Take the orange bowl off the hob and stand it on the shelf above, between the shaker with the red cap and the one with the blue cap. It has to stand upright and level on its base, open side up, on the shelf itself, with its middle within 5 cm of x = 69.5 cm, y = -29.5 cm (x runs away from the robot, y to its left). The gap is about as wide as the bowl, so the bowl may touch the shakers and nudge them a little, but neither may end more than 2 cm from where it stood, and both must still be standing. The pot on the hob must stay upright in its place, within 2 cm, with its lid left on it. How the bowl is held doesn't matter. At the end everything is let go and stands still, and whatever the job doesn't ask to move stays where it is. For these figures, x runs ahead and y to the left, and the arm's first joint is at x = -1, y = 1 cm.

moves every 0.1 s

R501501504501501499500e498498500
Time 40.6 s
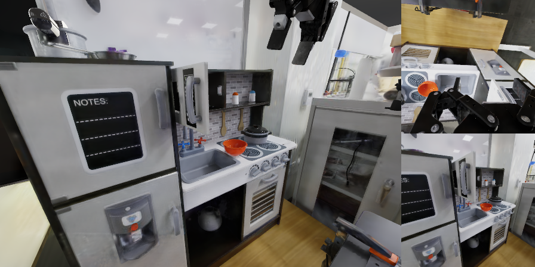C518 R535495318473596506423482439091e624444218

R502504514502503498500e490494501
R505509529505507495500e479487502
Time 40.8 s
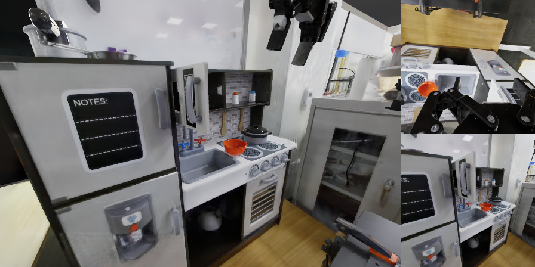C518 R535495319473596507422483440091e623443218

R510515550508512492500e465479504
R516521568511515489500e450471509
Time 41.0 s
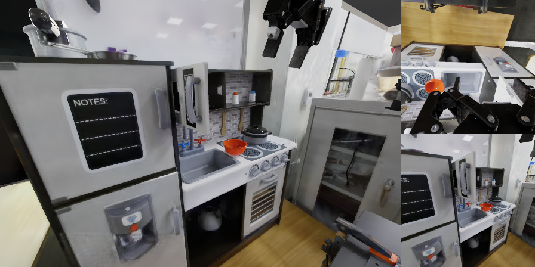C518 R537497325477597512418487443091e619441219

R522528581513517486500e439465517
R527534591513518485500e431461528
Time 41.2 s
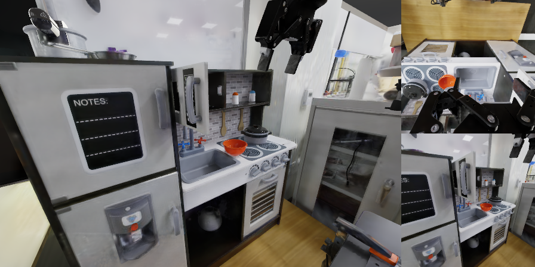C518 R540501337484597520413496450091e611437220

R532541596513517484500e427460541
R535548597512515484500e427461556
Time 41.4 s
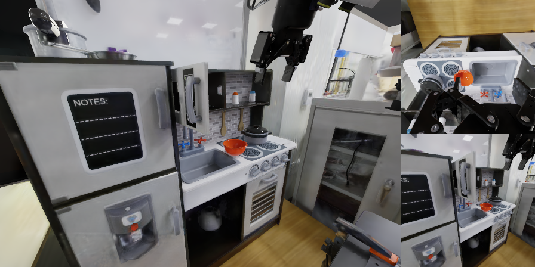C518 R545507351494596528409507458091e601431225

R536555596511512486500e431464570
R534562591509509489500e440470584
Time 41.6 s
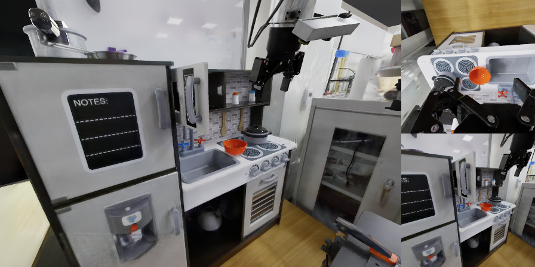C518 R552515364503594534408516465091e591426234

R531569584507507493500e452476596
R524574575506504499500e468484604
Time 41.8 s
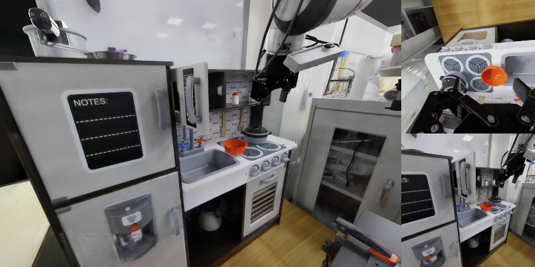C518 R558526375509592538408521469091e584423246

R516576566504502505500e485492609
R506575556504500511500e503500609
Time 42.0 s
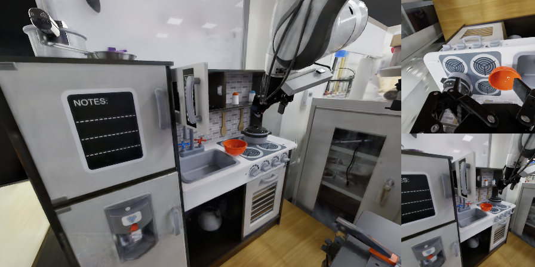C518 R561537383508591540407521470091e581421261

R497570548504499517500e520509605
R488561540504500523500e534516598
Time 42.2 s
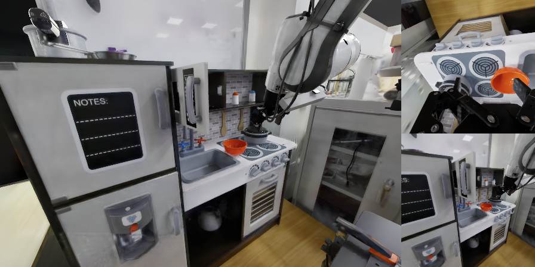C518 R561548389500591541406514470091e584422275

R482549534505500527500e544522588
R478534530507502530500e553527576
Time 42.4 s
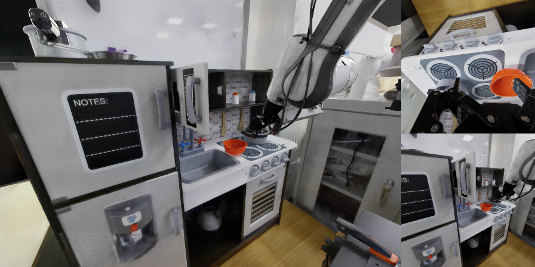C518 R560556392490590543405504470091e589424287

R475518529508503533500e562530565
R476504526509504533500e565532552
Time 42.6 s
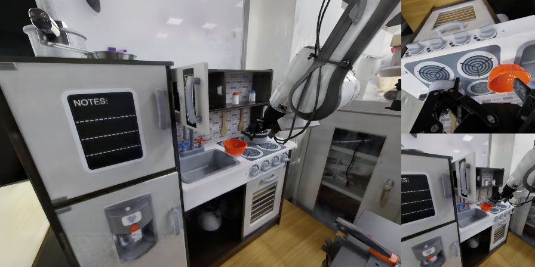C518 R557559395477585547405490471091e596428295

R479493524509504531500e561531540
R483485522509504527500e552528528
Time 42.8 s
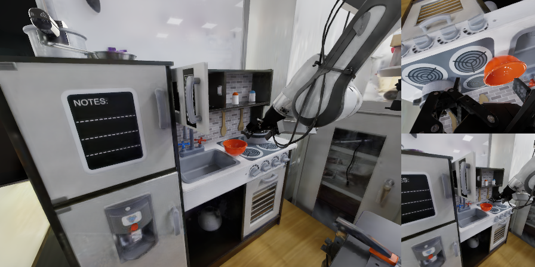C518 R554559398466579551406477473091e605432301

R488483519508503521500e541523520
R492485515506502515500e529517512
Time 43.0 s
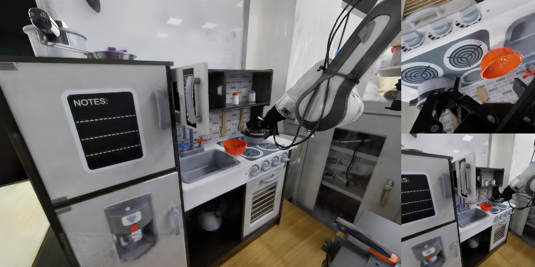C518 R553558400459574554409469473091e610435304

R494488510504501509500e518510507
R496490507503500505500
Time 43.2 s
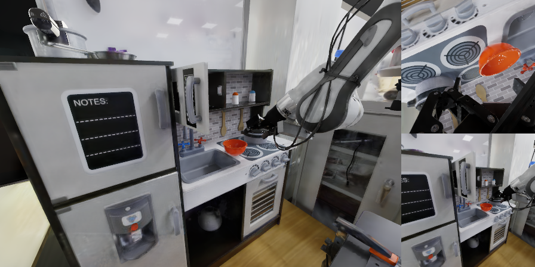C518 R552557401457571555410465474091e613437305

R497491506502500503500
R499492505
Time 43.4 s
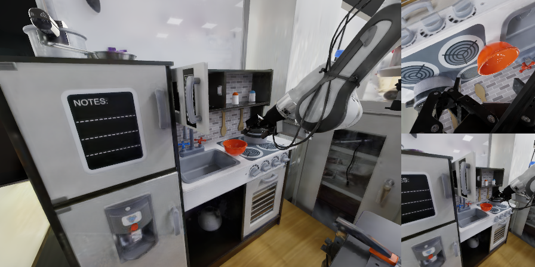C518 R551556401456570555410464473091e614437305

R500493504
R501495503
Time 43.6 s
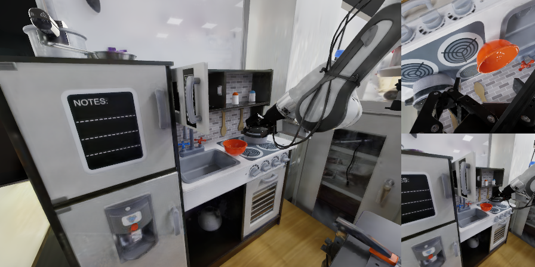C518 R551555402455570556411464473091e614437305

R501497502
hold
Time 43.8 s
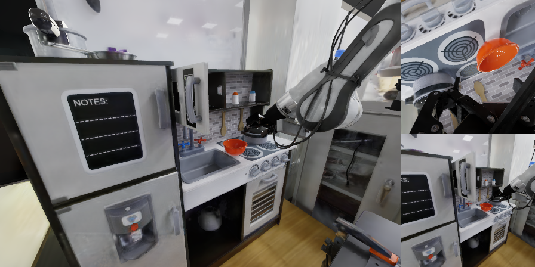C518 R552555402455569556411464473091e615437305

hold
hold
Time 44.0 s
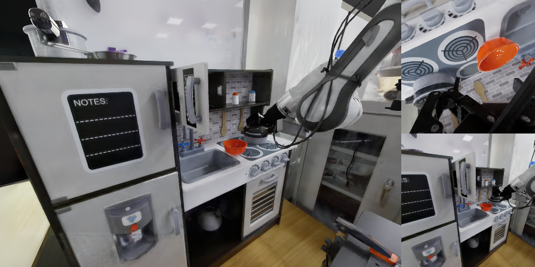C518 R552555402455569556411464473091e615437305

hold
R497507503500500500460
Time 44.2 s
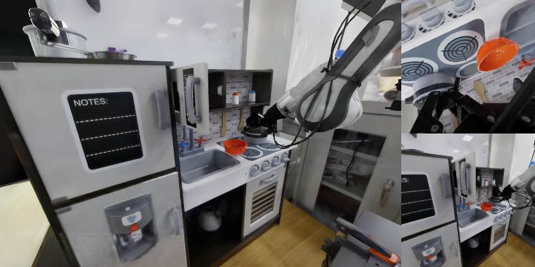C518 R552555402455569556411464473090e615437305

R495515506500500500460
R491525512500500500461
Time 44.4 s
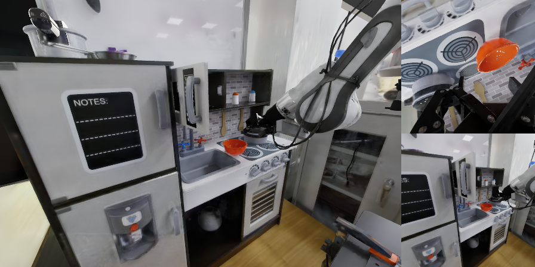C518 R551556403455569556411463473074e614438307

R488533517500500499471
R486536521501500499480
